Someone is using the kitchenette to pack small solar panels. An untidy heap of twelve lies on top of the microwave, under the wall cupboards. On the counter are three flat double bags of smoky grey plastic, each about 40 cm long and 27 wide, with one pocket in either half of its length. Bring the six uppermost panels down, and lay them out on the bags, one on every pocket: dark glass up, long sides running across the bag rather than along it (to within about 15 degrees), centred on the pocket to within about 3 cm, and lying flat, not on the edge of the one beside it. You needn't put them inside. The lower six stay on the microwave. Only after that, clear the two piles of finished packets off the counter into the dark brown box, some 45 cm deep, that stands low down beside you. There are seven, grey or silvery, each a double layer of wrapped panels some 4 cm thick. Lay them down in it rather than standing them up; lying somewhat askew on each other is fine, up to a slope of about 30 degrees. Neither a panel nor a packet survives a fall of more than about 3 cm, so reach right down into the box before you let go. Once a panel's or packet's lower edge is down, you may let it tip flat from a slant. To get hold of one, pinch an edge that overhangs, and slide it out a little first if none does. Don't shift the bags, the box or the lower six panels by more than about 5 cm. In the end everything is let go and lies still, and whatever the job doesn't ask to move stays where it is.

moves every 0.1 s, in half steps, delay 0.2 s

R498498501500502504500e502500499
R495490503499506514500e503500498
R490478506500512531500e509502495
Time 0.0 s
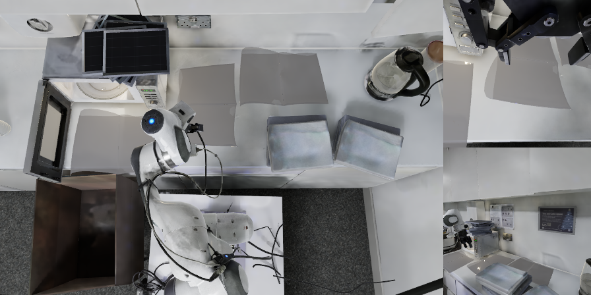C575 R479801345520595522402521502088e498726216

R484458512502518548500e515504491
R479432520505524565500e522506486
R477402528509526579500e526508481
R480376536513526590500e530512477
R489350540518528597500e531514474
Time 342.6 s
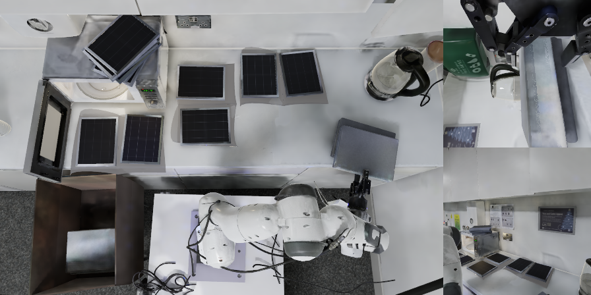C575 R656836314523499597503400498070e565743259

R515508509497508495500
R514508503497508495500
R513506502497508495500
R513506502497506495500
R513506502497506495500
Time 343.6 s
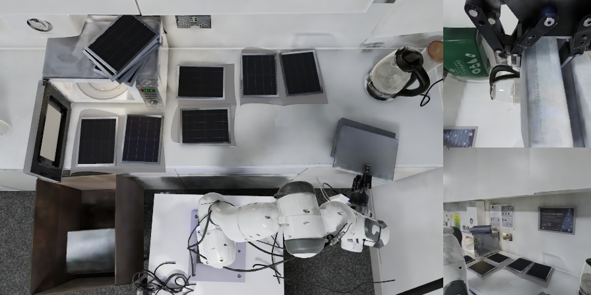C575 R659836318526499597500400499053e565744261

R496504498498500501460
R496504498498500501460
R496504498498500501460
R496504498
R496504498
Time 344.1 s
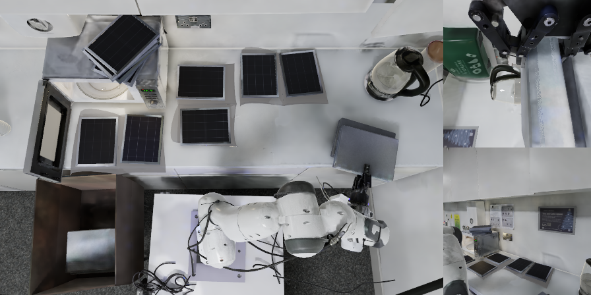C575 R659836318526499597500400499044e565744261

R496504498
R496504498
R494490499
R493476497
R480456498
R468436498
R453414496
R440396497
R420392514504490500490
R404392531507480500490
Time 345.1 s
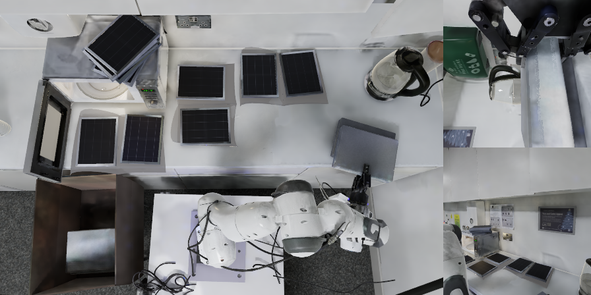C575 R657834317527502596500400502044e562741261

R410402537509478499490
R406408542510476501490
R404410543511474503490
R410412537513474502490
R405408537513474502490
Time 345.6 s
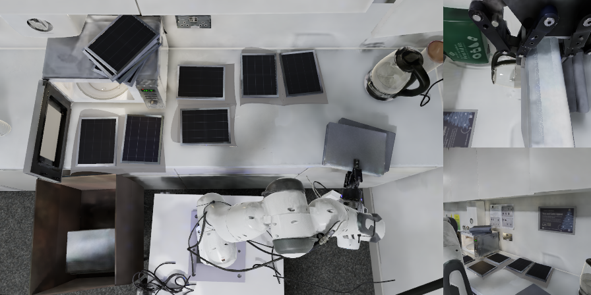C575 R644829322518506598500400506044e555734262

R400406536513472502490
R407408532513474502490
R401406530511474503490
R396406529511472503490
R403408525512474504490
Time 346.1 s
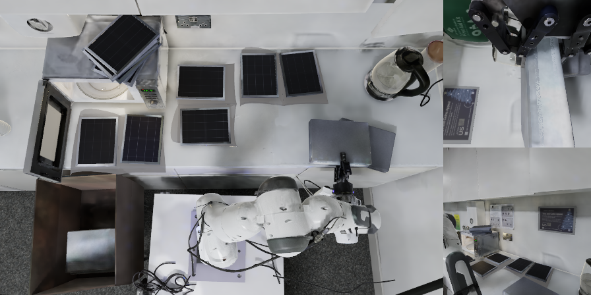C575 R630827328504508600499400508044e550730262

R398406525510474505490
R394406523510474505490
R402410520510476505490
R397408519509476506490
R393408517508474505490
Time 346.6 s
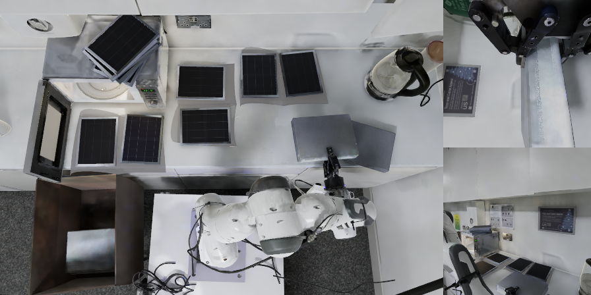C575 R616824333490510599497400510044e544727262

R401410514508476505490
R395408513506476506490
R391406513506476506490
R399408511507478507490
R395408509506478506490
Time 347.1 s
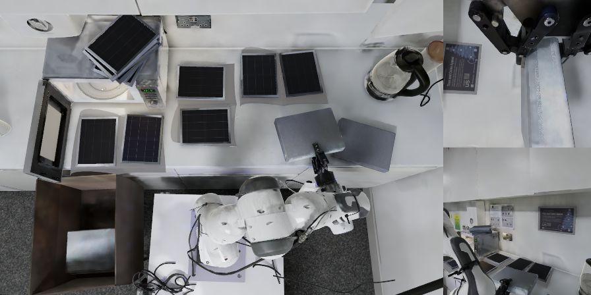C575 R601821336478513597495401512044e536723261

R389408507504476507490
R397412505504478507490
R393410502504478507490
R389408503503478505490
R398410499503480505490
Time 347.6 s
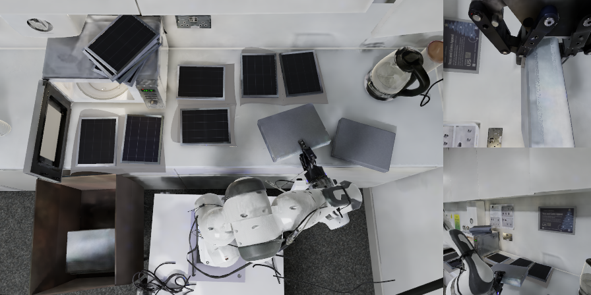C575 R586816337466516593493401514044e527719259

R394408500503478505490
R390408497501478506490
R399412496501480506490
R394412495501480506490
R390410493500480504490
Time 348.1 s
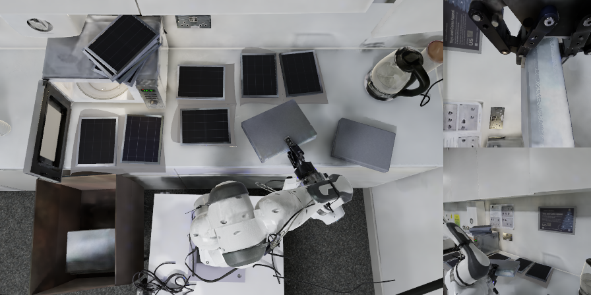C575 R571811338456518588490402516044e515717256

R399414492500482504490
R395414490500482504490
R397414489500482504490
R401416488499482506490
R423426489499486506490
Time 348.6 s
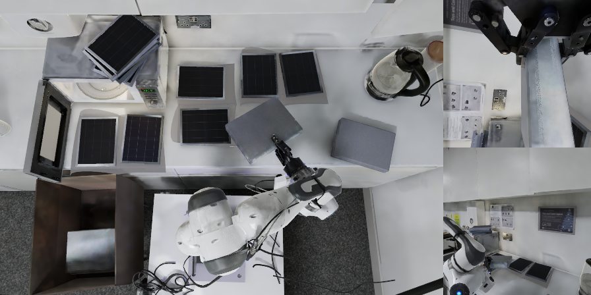C575 R556805338448521583487402517044e503716252

R433430490500488504490
R442434489500490504490
R443436488501490506490
R446440489500490507490
R450442491500490507490
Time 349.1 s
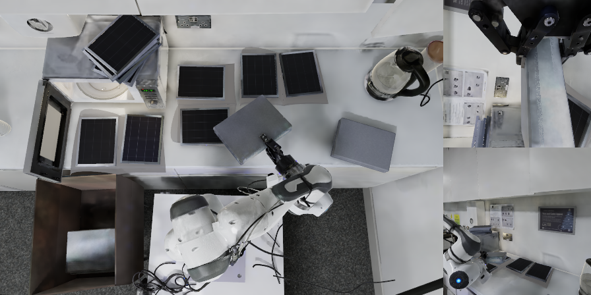C575 R546800338443524579484403518044e492717248

R454444491500492507490
R457444491500492507490
R459444490501492506490
R459444490501492506490
R464446492501494509490
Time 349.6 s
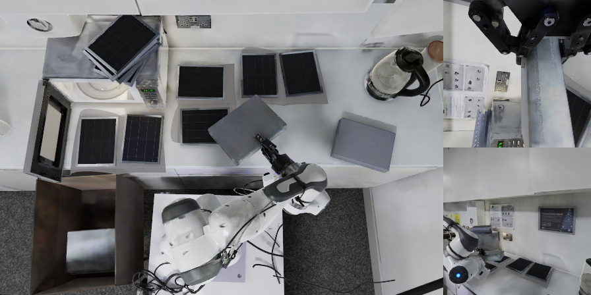C575 R542798337441525577483403519044e488718246

R470450493501494509490
R472452493501496509490
R477454493503496508490
R477454493503496508490
R478454495503496508490
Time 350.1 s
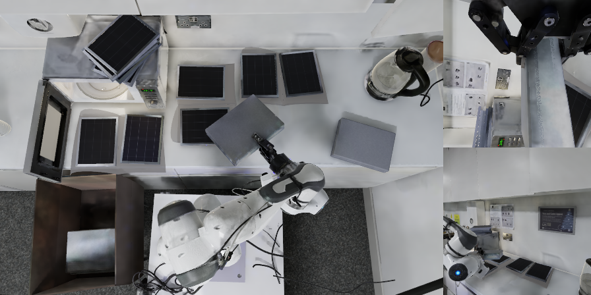C575 R540797337440526576482403519044e485719245

R482458494501496506490
R490468495
R498482497
R503494498
R504502500
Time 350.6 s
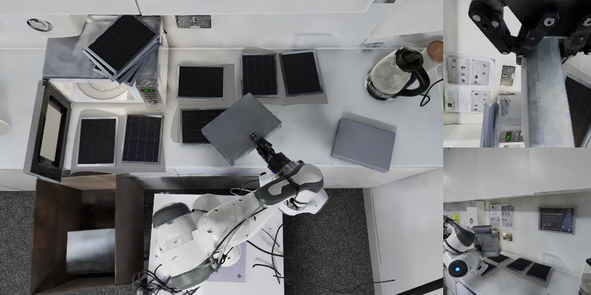C575 R536792336438523575484403517044e482720244

R506506501
R504506502
R504504502
R504504502
R503502501
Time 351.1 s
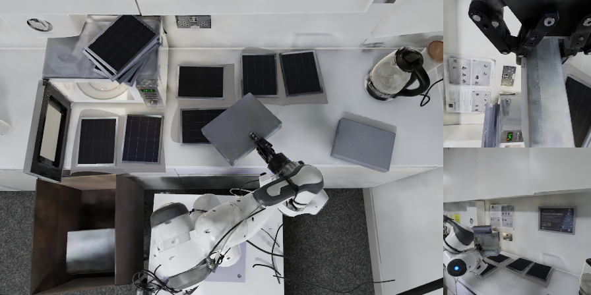C575 R536791336438523575485403518044e481720244

hold
hold
R503498501
R503498501
hold
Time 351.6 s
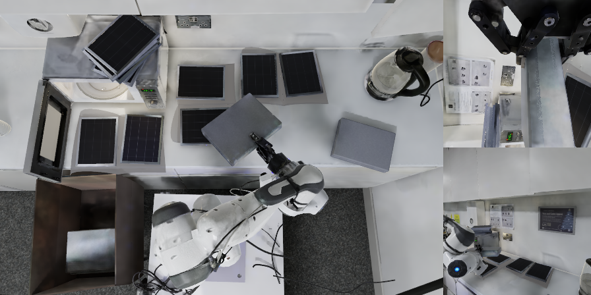C575 R537792336438523575486403518044e481720244

R498498501e503500501
R489500505499494498490e505498497
R474500511498488497490e510498494
R458502519495478496490e515496491
R440504528494470494490e525496487
R422504534490462492490e531494486
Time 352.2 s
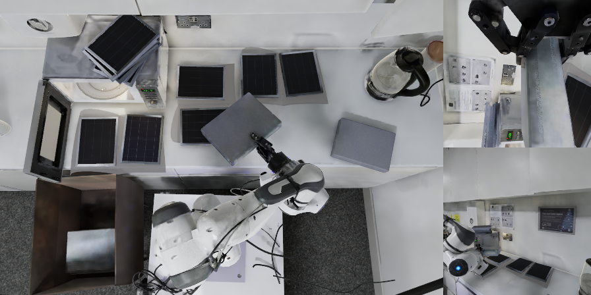C575 R536791337436524573485403518044e482720244

R407506536489456490490e538492486
R394506537487450487490e541492486
R384506536486446485490e546492488
R374506536485442483490e550492493
R363506533486438481490e553490498
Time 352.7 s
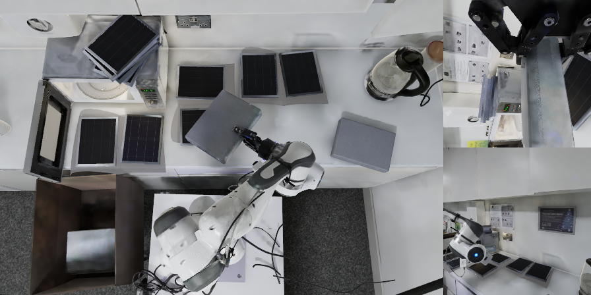C575 R519791342421530553475405516044e487719242

R353506528486436478490e554490504
R344506521487432475490e555492509
R336506512489430471490e553492517
R328506503493428469490e549492522
R322504493499428468490e544494529
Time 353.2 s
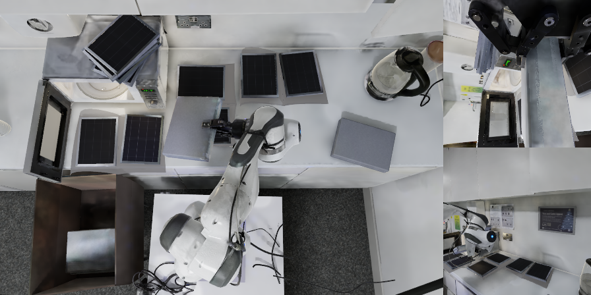C575 R491791345410542513459409507044e495718241

R318504479502426468490e539494532
R314502465506426468490e532494537
R312500451510426470490e524496542
R313498437513426471490e515496543
R314496424516428473490e508498544
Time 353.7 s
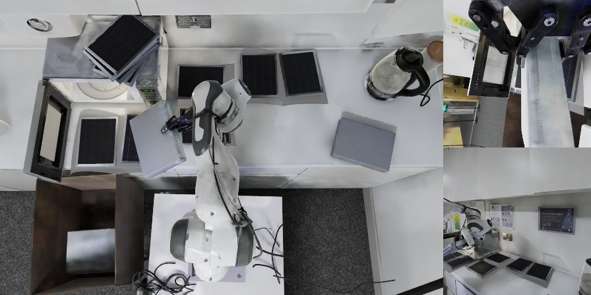C575 R455791338424556469446417482044e502717246

R319494412520428476490e500498542
R325492399524430478490e494498539
R332490388526432481490e487500536
R342488377527434486490e482500532
R352488371527438490490e476502526
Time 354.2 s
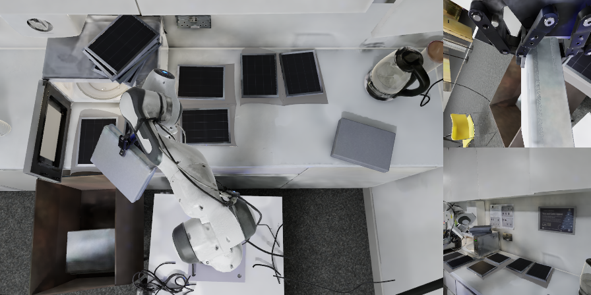C575 R421790318456569442453428449044e503716252

R363486366529442494490e473502521
R377486365528446497490e471502518
R389484366528448499490e471502513
R400482369525454503490e470502509
R413484378524458504490e473502505
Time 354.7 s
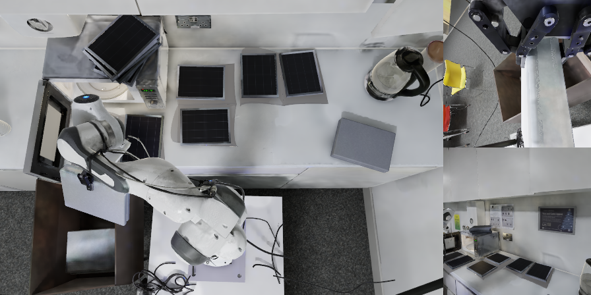C575 R397788289487579440476438425044e499716256

R425484389520464506490e473502502
R435486402519470507490e477502500
R443486420517476508490e481502500
R452488441515482509490e486502499
R460488461512490509490e490502499
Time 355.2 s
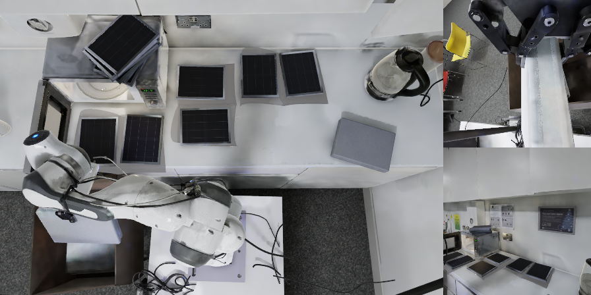C575 R386786264504584445498445416044e495717257

R466490483510496508490e494500499
R470492497510500508490
R473492502510502508490
R474492500510502508490
R474492500508502509490
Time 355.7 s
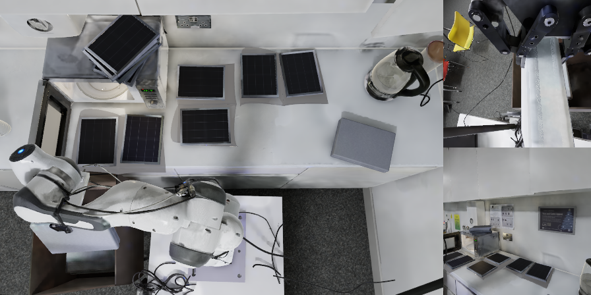C575 R384786258507585448504448415044e493717257

R475492497508502509490
R479492496507502507490
R487494494505500504490
R495496496
hold
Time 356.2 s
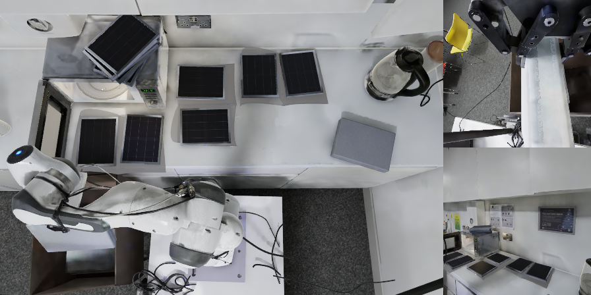C575 R381785258504587450505450413044e493717257

hold
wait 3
R483518484
R467536466
R460544459
R450556446
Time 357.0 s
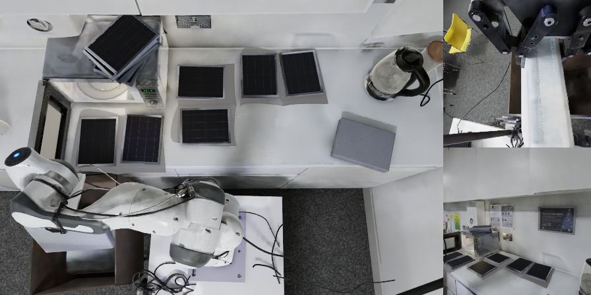C575 R380785257503587452506451413044e492717257

R448562443
R451554448499502498490
R450554446
R448552445
R452544449
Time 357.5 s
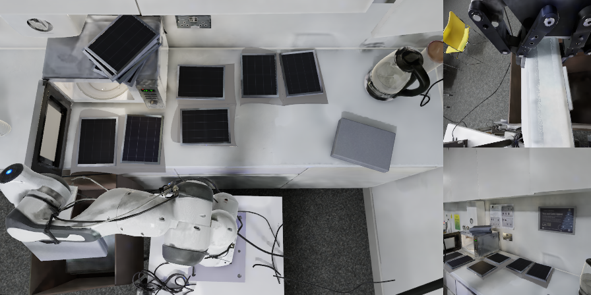C575 R371794249503588453506453412044e486718257

R449548447
R443550446
R446546451
R459560460
R471574468
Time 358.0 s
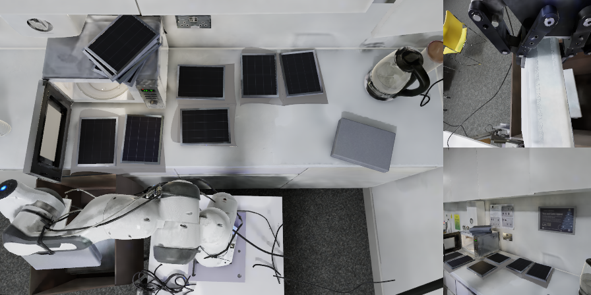C575 R363804240503588453505453412044e478721258

R482572478
R492582484
R501590486
R506578487
R509582485
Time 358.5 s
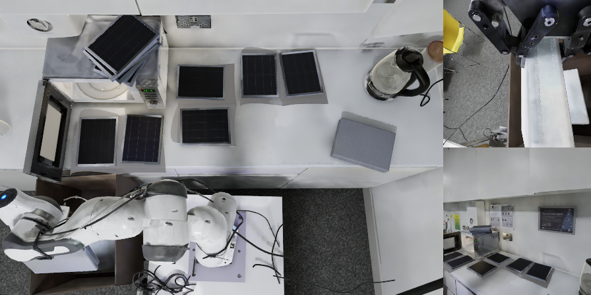C575 R357817236503588453504453412044e470724259

R511586484
R511572484498496504490
R512580481497496502490
R512584481497496502490
R513572483495494503490
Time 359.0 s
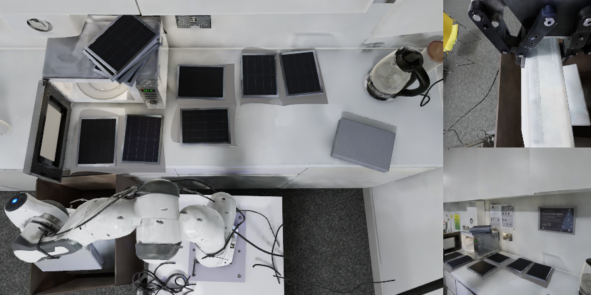C575 R357832235503589454503454411044e465727259

R513580483495494503490
R513586483494496501490
R513574483494496501490
R515580479494496501490
R515584479495496503490
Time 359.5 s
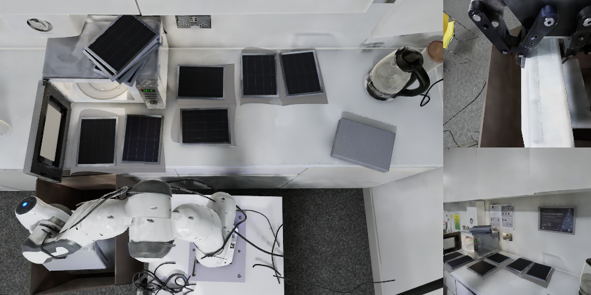C575 R357846234503589455503454411044e459730260

R515572479495496503490
R516578473497494502490
R518582468496494500490
R516570469496496500490
R518568475494496501490
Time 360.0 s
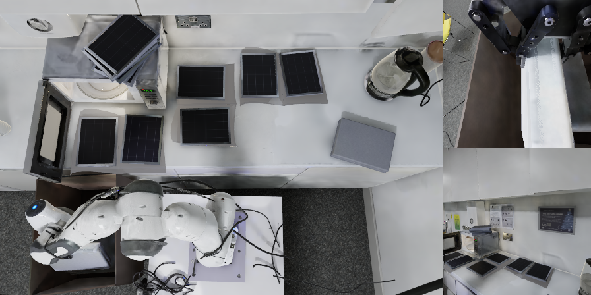C575 R357861233503589454503454411044e453735261

R515564482495496503490
R513556487495494503490
R514550489497494502490
R513534487496494500490
R512522485494496501490
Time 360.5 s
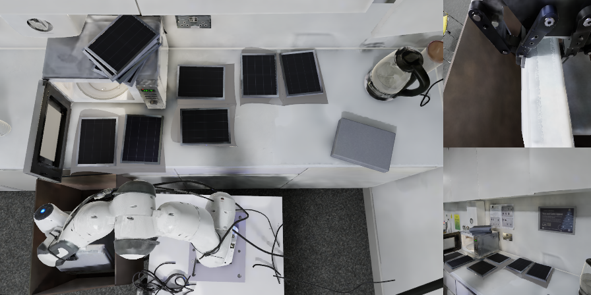C575 R357873231503589454503454411044e447740261

R509510485494496501519
R509504485495496503519
R509502485495494503519
R516508488496494500512
R523526507497494499513
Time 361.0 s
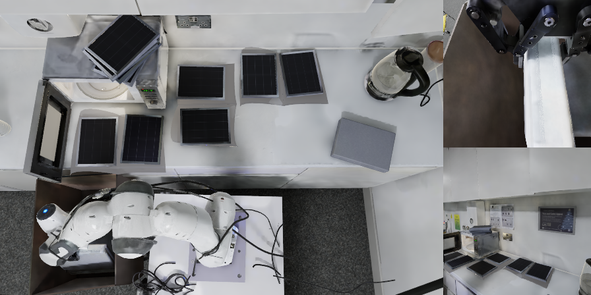C575 R356876231502589454503454411055e445742262

R526540524496494498510
R526556538496494498517
R526570545496494498510
R525584544496494498513
R521590538496494498505
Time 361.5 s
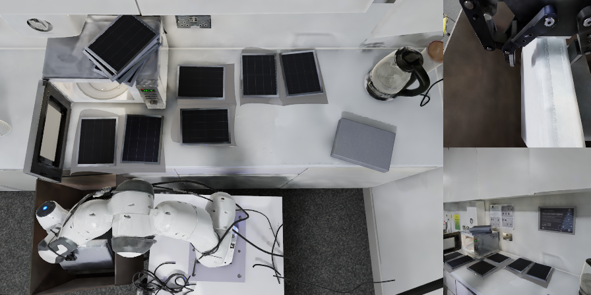C575 R355877234501589454503454411079e445743263

R520598525496492498500
R520602513496492498500
R522606494494492499500
R522610475494492499500
R525588454494492499500
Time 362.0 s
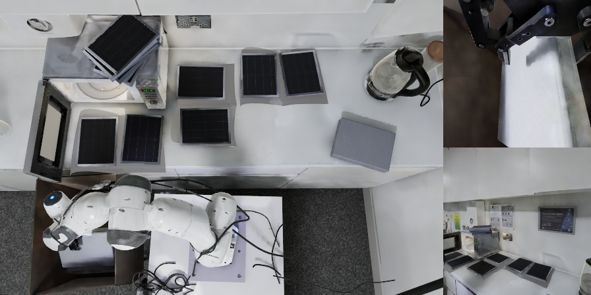C575 R355888244501589455503455411088e440749267

R527564437493492497500
R525540438493492497500
R525524445494494499500
R523514469494494499500
R525508491496496498500
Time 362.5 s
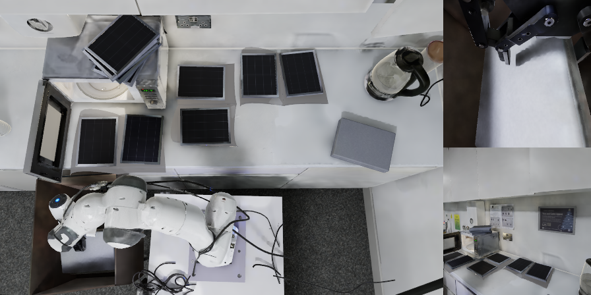C575 R355898242502589454504454411088e436756268

R525498503496496498500
R526490512496496498500
R528466511495494496500
R532444506495494496500
R540414496495500496500
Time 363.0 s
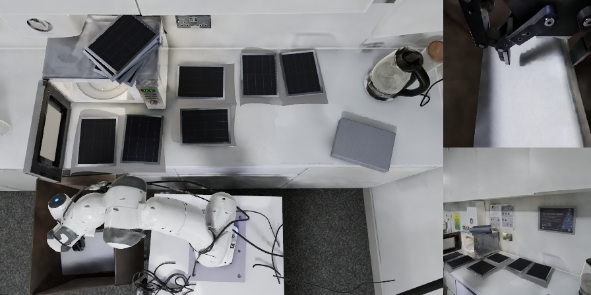C575 R354897243500589454503454411088e436755268

R551400492497508495500
R572394495497514492500
R590392501496518490500
R607398514496518490500
R618404524496520490500
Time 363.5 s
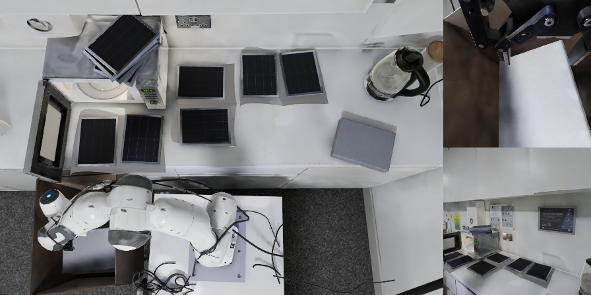C575 R351878244496588453500453412088e444745266

R628412536498520489500
R633420540499520491500
R638426544497518492500
R641432545497518492500
R618460531497512492500
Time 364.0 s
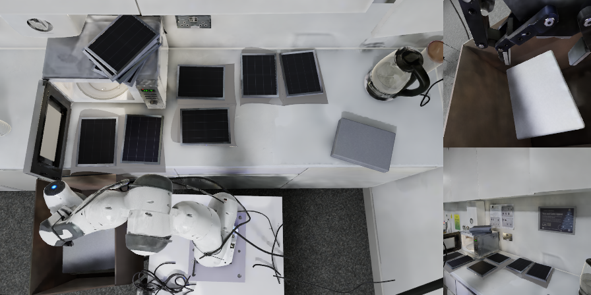C575 R361857250490588453488452413088e461730264

R593488513497506492500
R572512498497502492500
R558526490496500490500
R550530490496500490500
R544528492496500493500
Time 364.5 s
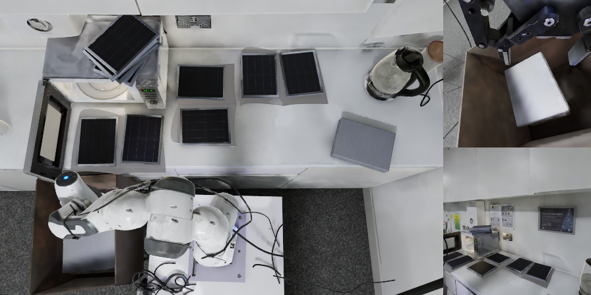C575 R371847256486588455482453414088e474722261

R536522494497500495500
R524512497
R512502500
R504496502
R499494503
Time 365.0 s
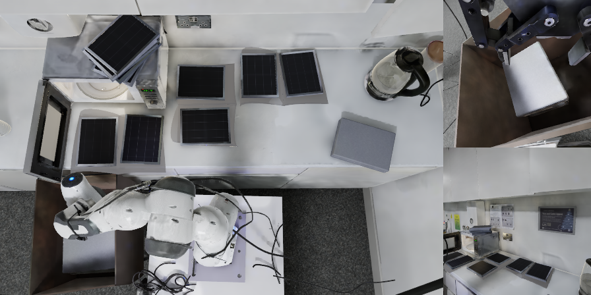C575 R377851254490588453479452415088e475722261

R497496502
hold
hold
hold
hold
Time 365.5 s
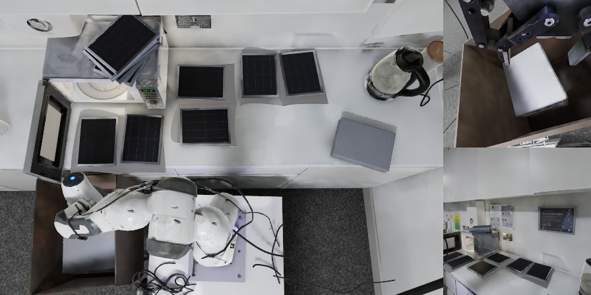C575 R377850255489588453480452415088e476722261

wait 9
R523480519500504500500
R546458537500510500500
R571438555500516500500
R591422564500518500500
R599422561501518502500
R597428555501516502500
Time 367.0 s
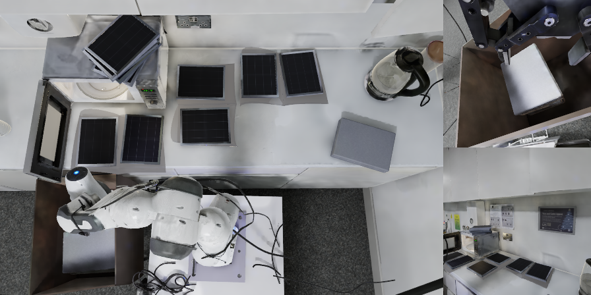C575 R381847260488587453476451416088e480720260

R586442544503514501500
R585450542503512501500
R584454545504512500500
R578462543503510498500
R583460547503510498500
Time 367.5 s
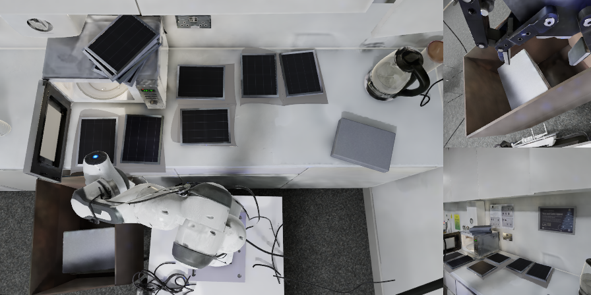C575 R394835270482586452469449420088e497717255

R585460551503512498500
R579464545503510498500
R581464547503510498500
R583464547503510498500
R578468546503510498500
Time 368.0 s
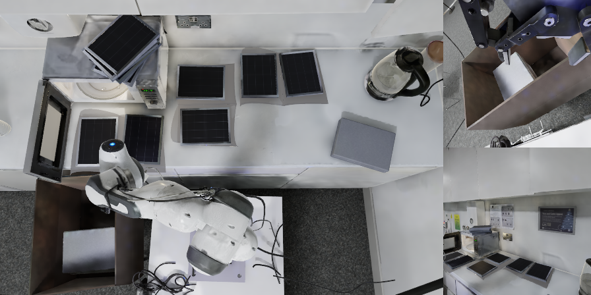C575 R406829279479586453464449422088e508716251

R581468547503512498500
R584468549504512500500
R578470543504510500500
R579470545503510498500
R583470547503508498500
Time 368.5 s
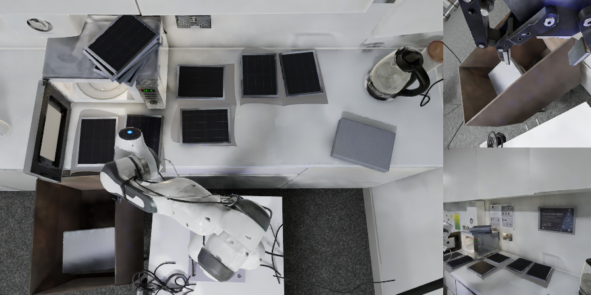C575 R418823288476586454459448425088e516717246

R577474544503508498500
R579476548503508498500
R582476548503508501500
R576478543503508501500
R578476546502508499500
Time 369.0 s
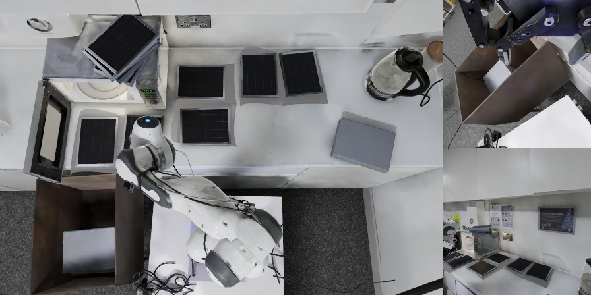C575 R430818297473586456454448427088e522719241

R580476549503508498500
R573478546503506498500
R575474553502506499500
R577472556502506499500
R572474552502506499500
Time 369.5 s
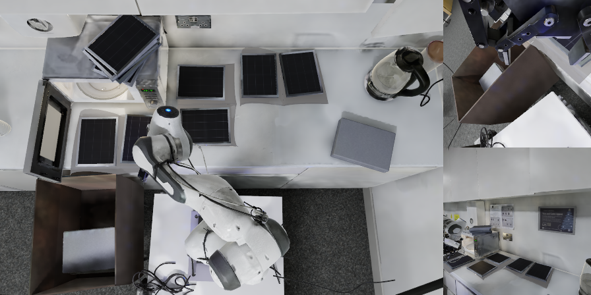C575 R443814305470585457451448430088e525720238

R576476554502506499500
R580476557502508496500
R573478554502506496500
R577478556501506497500
R574480555501506497500
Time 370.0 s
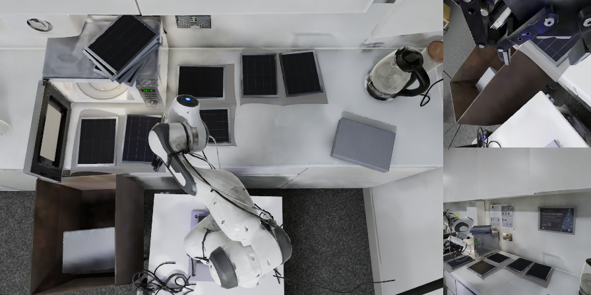C575 R456810314467585459447447433088e526721237

R571484555500506496500
R554490542500504496500
R546492537499502494500
R543494535500500493500
R543496535500500493500
